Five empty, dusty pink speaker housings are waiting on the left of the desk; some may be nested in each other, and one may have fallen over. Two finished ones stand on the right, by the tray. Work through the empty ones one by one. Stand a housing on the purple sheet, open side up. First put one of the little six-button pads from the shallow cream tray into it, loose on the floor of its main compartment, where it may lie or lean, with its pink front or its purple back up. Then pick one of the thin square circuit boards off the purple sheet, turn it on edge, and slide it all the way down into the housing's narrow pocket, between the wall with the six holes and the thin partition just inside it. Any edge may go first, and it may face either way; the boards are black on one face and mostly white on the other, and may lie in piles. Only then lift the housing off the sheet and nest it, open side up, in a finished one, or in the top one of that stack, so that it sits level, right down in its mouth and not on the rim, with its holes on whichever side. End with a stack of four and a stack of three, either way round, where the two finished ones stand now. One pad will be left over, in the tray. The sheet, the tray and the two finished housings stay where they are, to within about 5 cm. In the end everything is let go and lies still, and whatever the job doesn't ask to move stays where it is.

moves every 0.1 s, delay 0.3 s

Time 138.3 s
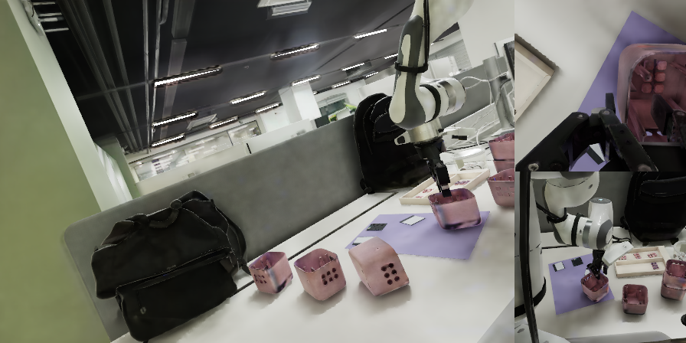C504 R622582440497600496459495409036e634432364

R503501505500499499486
R503500505500499499486
R503500505
R503500505
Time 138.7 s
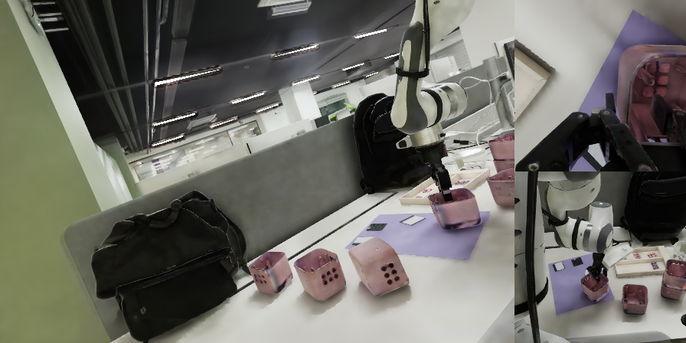C504 R622585440497600496459495409029e634433366

R503500505
R503501503
R503501501
R502501500
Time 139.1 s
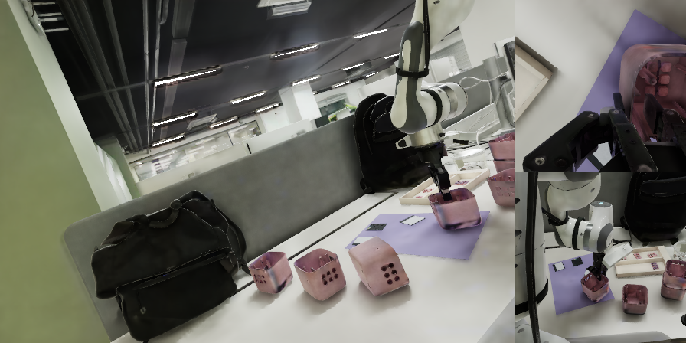C504 R622585440497600496459495409022e634433366

hold
hold
R499499499500501500478
R499499499500501500478
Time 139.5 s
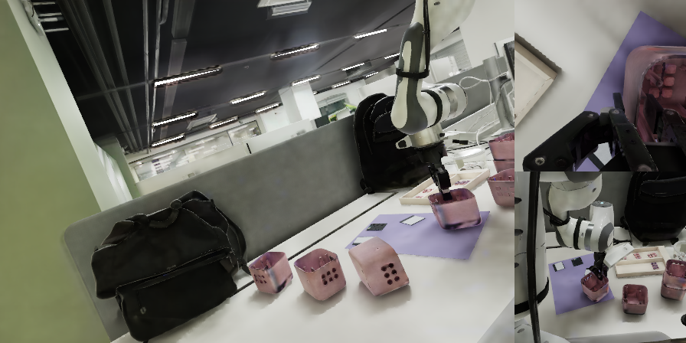C504 R623585441498600496460495409022e635434367

R499499499500501500479
R499499499500501500493
hold
hold
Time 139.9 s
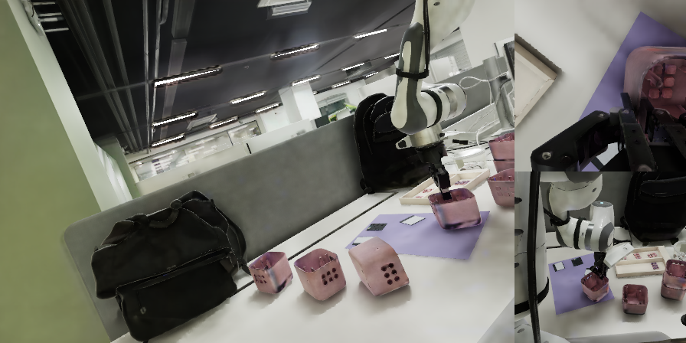C504 R623585441498600496460495409005e635434367

hold
hold
hold
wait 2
R499492499
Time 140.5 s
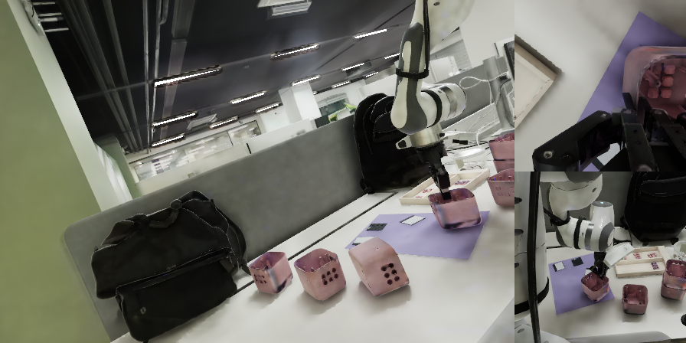C504 R623585441498600496459495409004e635434367

R499484499
R502466500
R504448501500499500496
R518434506499496502496
R531428510499493503496
R540439513499491505496
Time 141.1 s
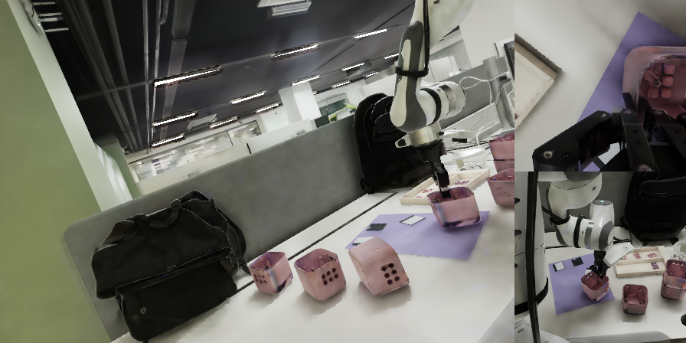C504 R623583441498600495459495409004e635433365

R543453514498491506496
R541467515498491506496
R527480512498492505496
R525483514498492506496
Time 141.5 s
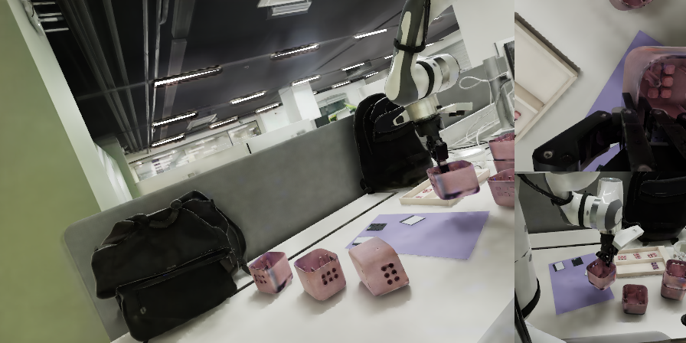C504 R632565445498600494464493407004e637427356

R525482515498492506496
R531479518497491507496
R526484517498493506496
R528485519498492507496
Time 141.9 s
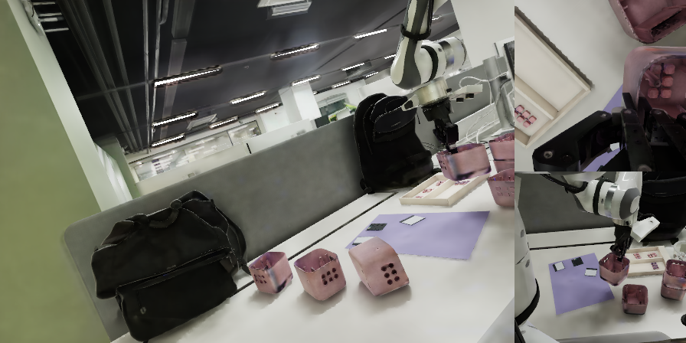C504 R643557447496600491471490405004e640426354

R529486520498492507496
R532484522498491508496
R525487520498493507496
R527486521498492507496
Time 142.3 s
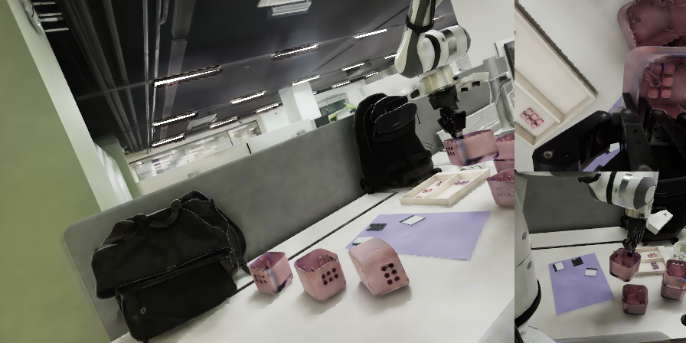C504 R652551450494599488477487403004e642427354

R528485522498491507496
R533483524498490508496
R527487521499492507496
R529486521499492507496
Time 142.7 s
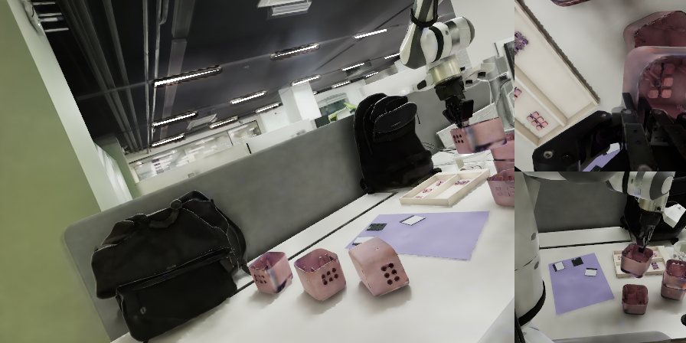C504 R662546454492599485484484403004e645428357

R530486522498492507496
R534482523498491507496
R528486521499492506496
R531487522499491506496
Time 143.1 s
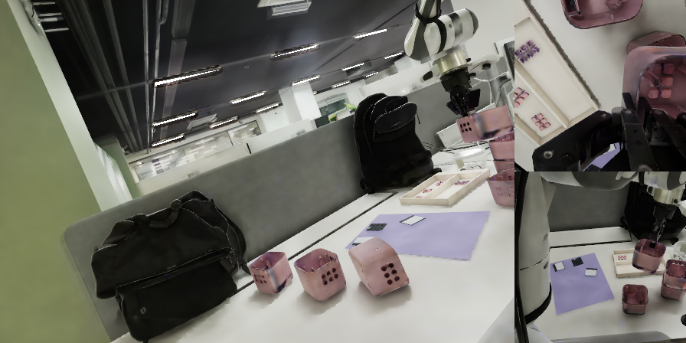C504 R671541458490598482491482402004e649431361

R534488523498491507496
R539486524498489507496
R532490522498491506496
R530504521499492505496
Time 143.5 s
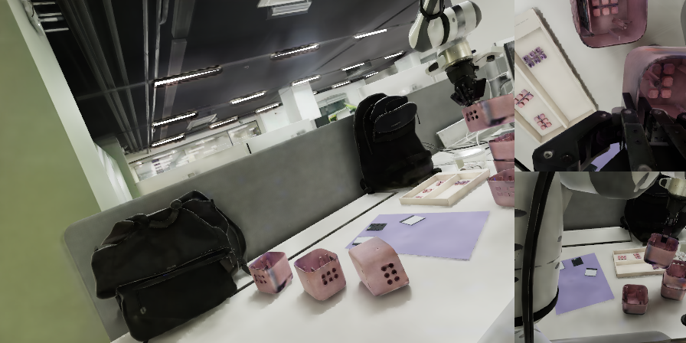C504 R680535461487597480498479402004e653435366

R526515519499493504496
R523521517499492504496
R521521514499493503496
R519517512499493503496
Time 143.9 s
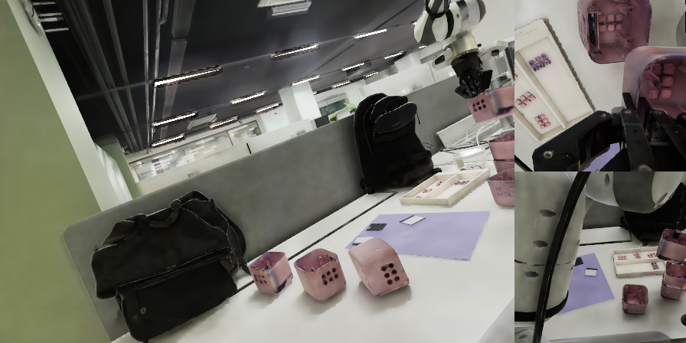C504 R689532466484596477505477403004e658441372

R515511510500494502496
R511508508500495502496
R508507506500496502496
R506508504500496502496
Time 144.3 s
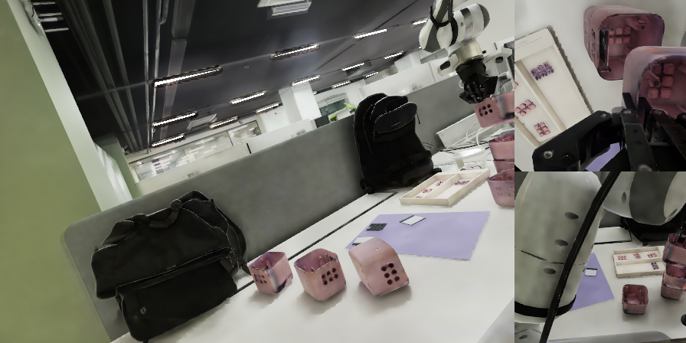C504 R694538468483595475509476403004e661448377

R505510504500496501496
R505511503501496501496
R505511504501497501496
R505509505501497501496
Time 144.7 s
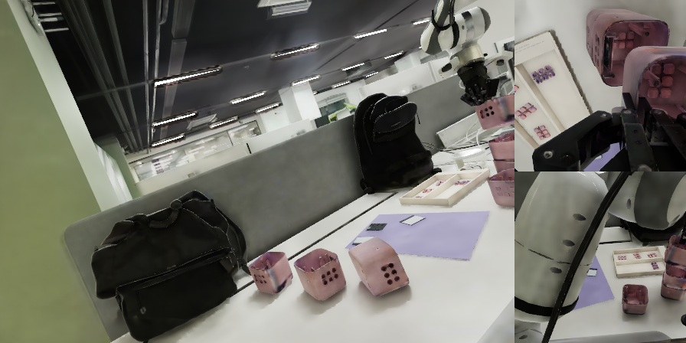C504 R695540469483595474510475404004e662450378

R505507505501497501496
R505505505502497501496
R506503505502497501496
R506502505502497501496
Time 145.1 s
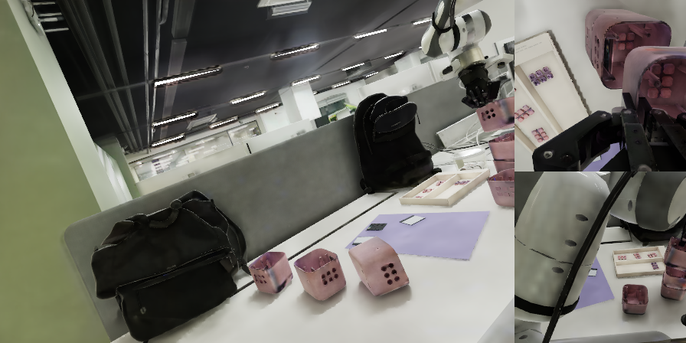C504 R695542469483595473510475404004e663451379

R505502505502497501496
R505503505502497501496
R503503504
R501502503
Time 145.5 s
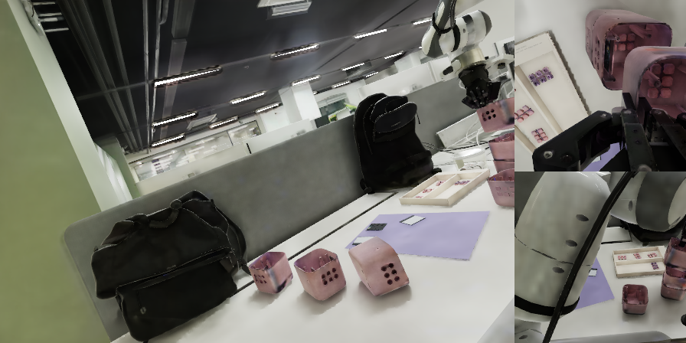C504 R695543469483595473511475404004e663451379

R499501502
R498499501
R498499500
R498499500
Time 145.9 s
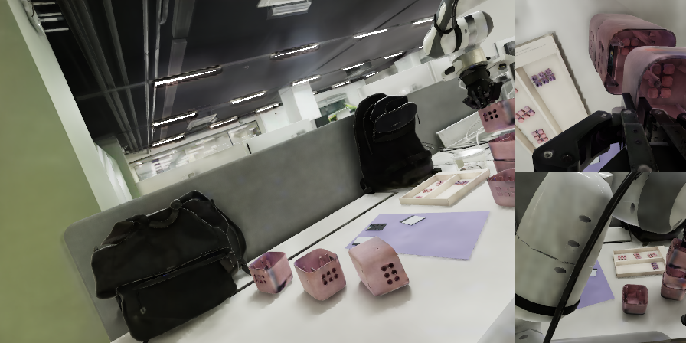C504 R697544470483595474513476404004e664452380

hold
hold
hold
hold
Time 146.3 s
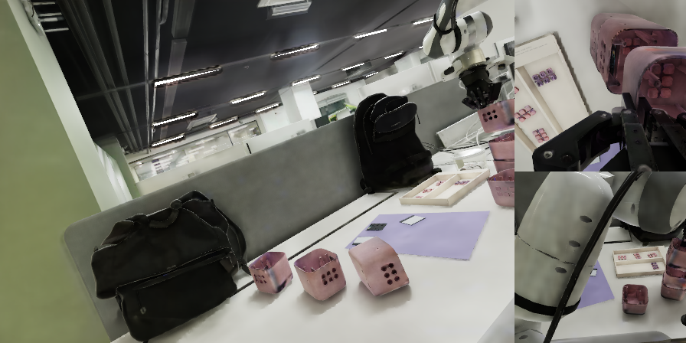C504 R696544470483595474514477404004e664453380

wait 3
R500504500
R501508500
R502513501499501500496
R503518503
R503520504499502499496
R504521506
R506516509
R509512511
R511508513
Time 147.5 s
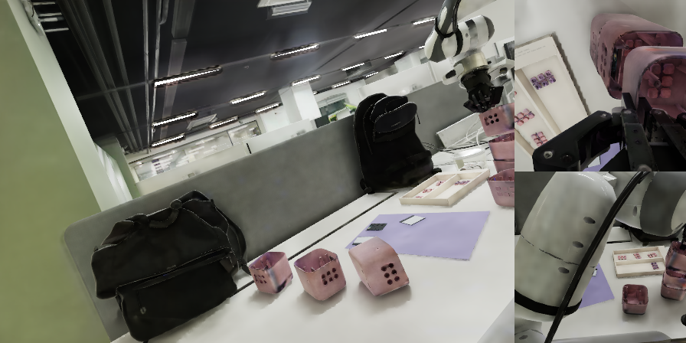C504 R697548470482595474514476404004e664454381

R511506513
R508504509
R505503505
R503502503
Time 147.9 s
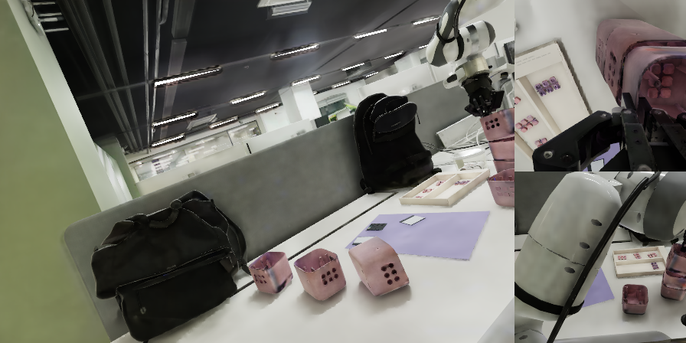C504 R698551473482595474513476404004e665457383

R502502502
R502502501500501498496
R501502500501501497496
R501501500503501496496
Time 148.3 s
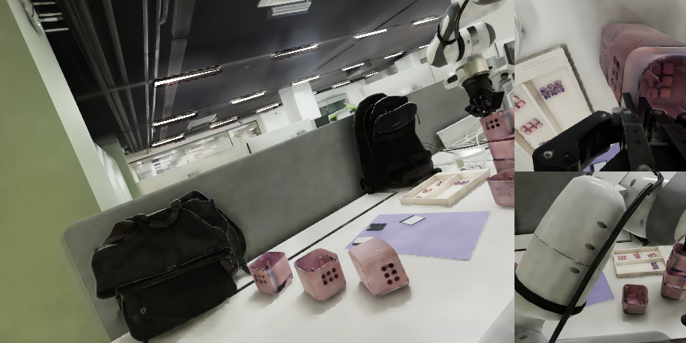C504 R700552474482595475513477404004e666460384

R500501500505501495496
R498501497506501494496
R495500492505501494496
R492499488505500494496
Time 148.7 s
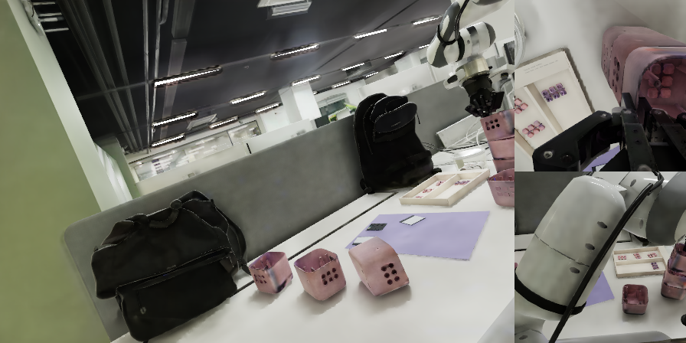C504 R701552475484596476512478403004e666460384

R491499487505500494496
R491499486505500494496
R492499485505501495496
R492499484505501495496
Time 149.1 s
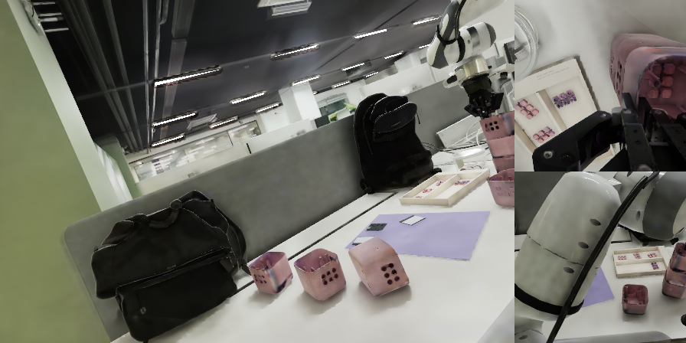C504 R701552477488598482511483402004e665456382

R493499484505501494496
R493500484505500494496
R493500484505500494496
R492500483505501494496
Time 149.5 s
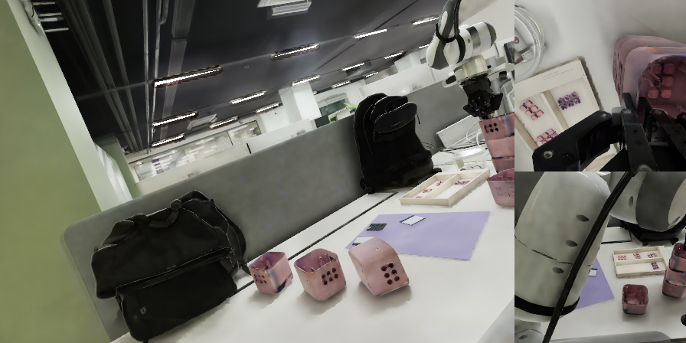C504 R700552477493599487510488401004e663450379

R492500483505501495496
R493500485504501496496
R495500487503501497496
R496500488502501498496
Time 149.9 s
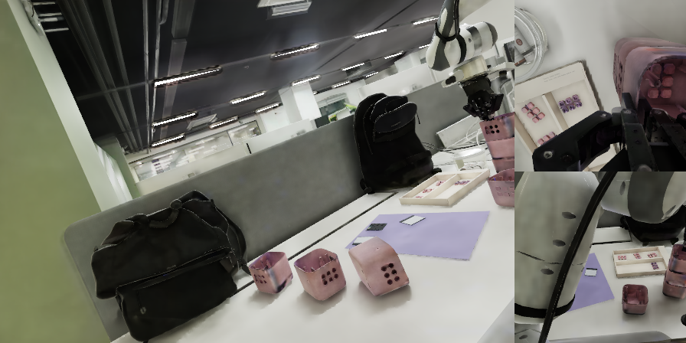C504 R699552475497600492510492401004e661446375

R497500489
R497500490
R497500490
R497500491
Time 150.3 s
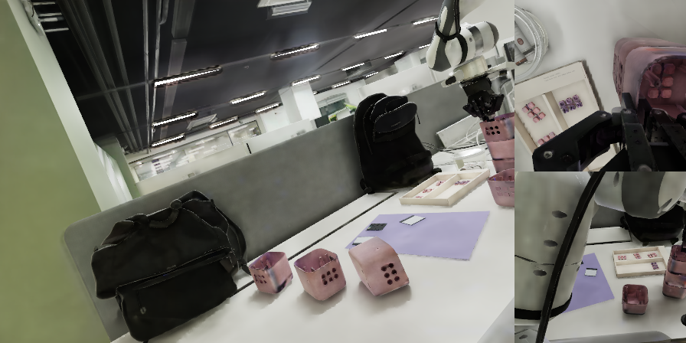C504 R699553474499600494510494401004e659443373

R498500492
R498500495
R499500498
hold
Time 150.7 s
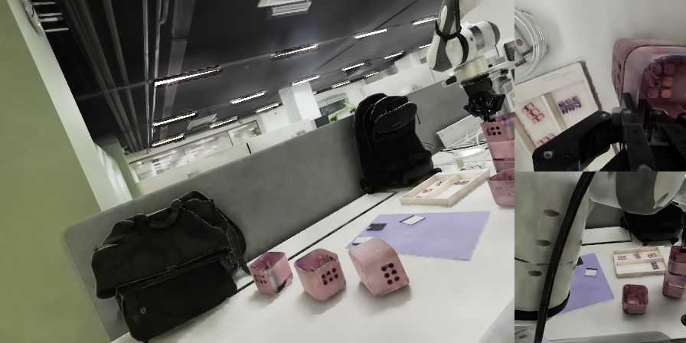C504 R698552473501600495509495401004e658442372

hold
hold
R499501500500500501526
R499501500500500501526
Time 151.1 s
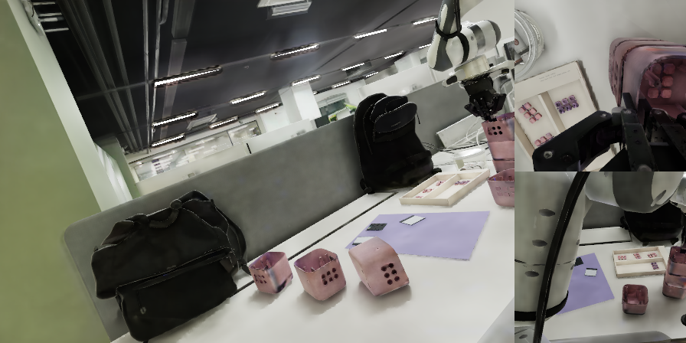C504 R698552472501600495509495401004e658441371

R499501500500500501526
R499501500500500501516
hold
hold
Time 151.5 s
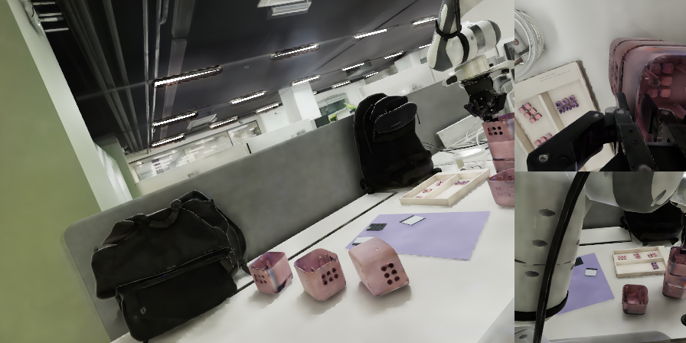C504 R698552472501600495509495401020e658441371

hold
hold
hold
hold
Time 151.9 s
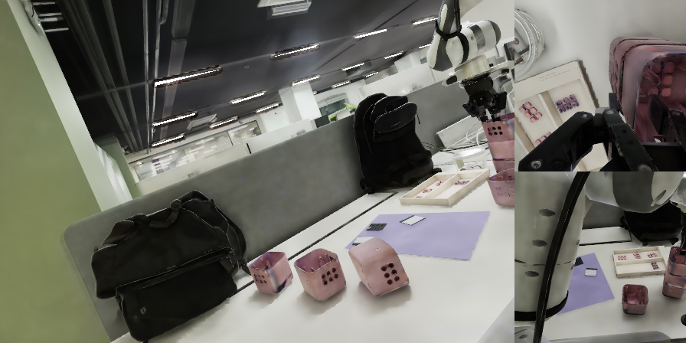C504 R698552472500600495509495400030e658441371

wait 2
R501493501
R501485501
R501474501
R501464502
R489457499
R477455496500499500500
R464469492500498500506
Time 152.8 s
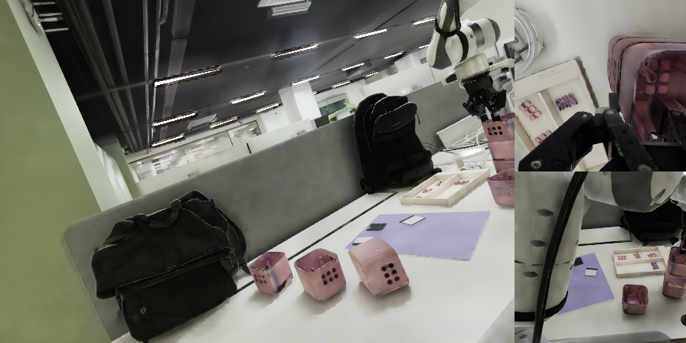C504 R697550471500600495508495400030e657440370

R454484490500498499506
R449499486500499499506
R459505486
R461506487
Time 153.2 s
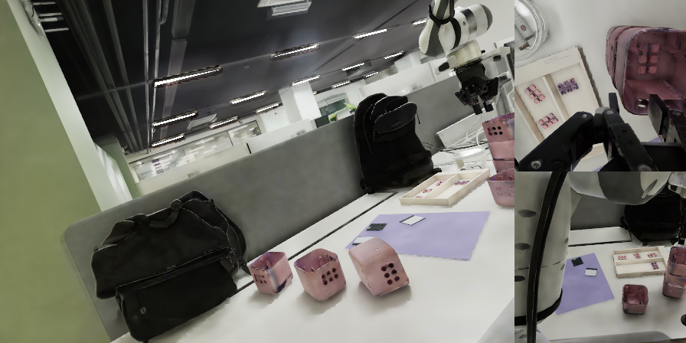C504 R692539471499600495510495401033e654436366

R462505487502500498500
R458504487
R464502489
R462501488502500498500
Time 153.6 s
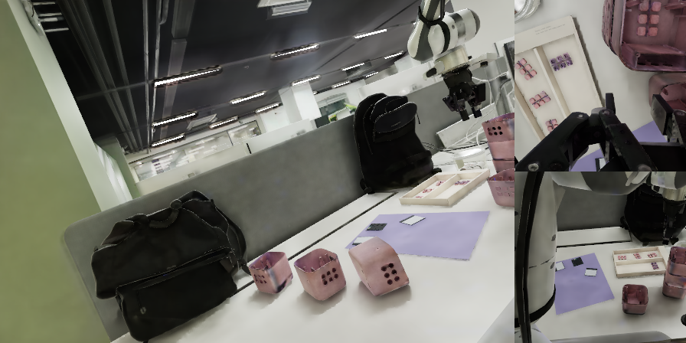C504 R679540467499600493512493401036e650432363

R461501488502499498500
R457503487
R465502489
R463502489
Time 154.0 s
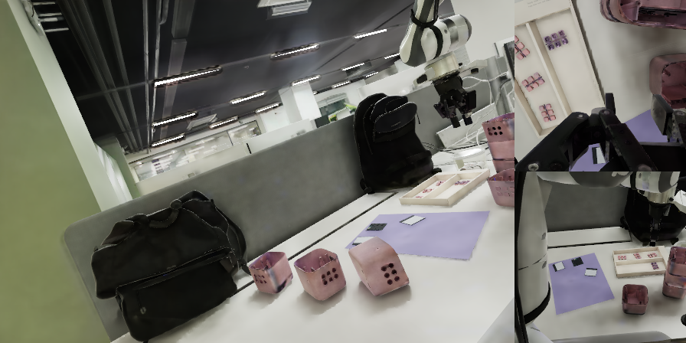C504 R667543464499600493514494401036e647430360

R462501489502500498500
R457502488
R464501491502499498500
R463501490503499498500
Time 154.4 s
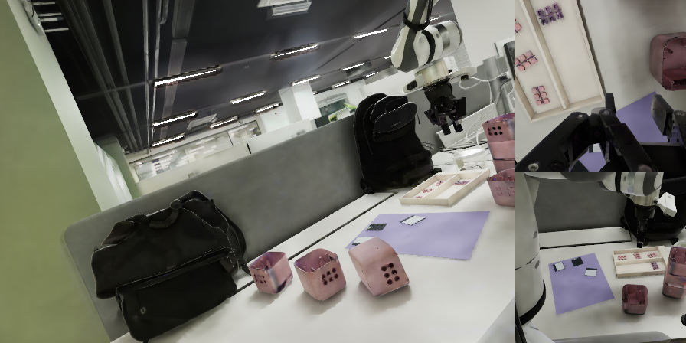C504 R656545461499600493515493401036e643428357

R462501490503499498500
R458502488503500498500
R465501490
R463501490503500499500
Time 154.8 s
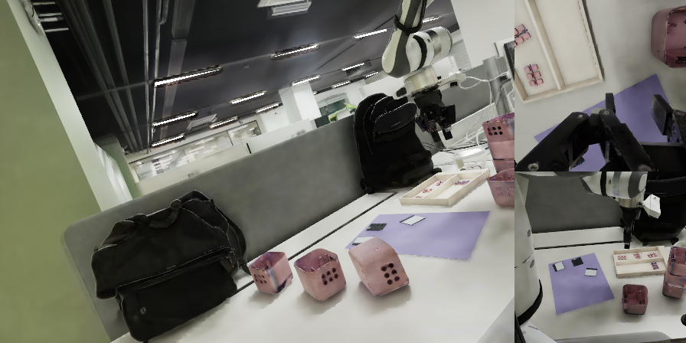C504 R644547458499600493517493402036e640427355

R462501490503499499500
R458502489
R464500491
R462501491
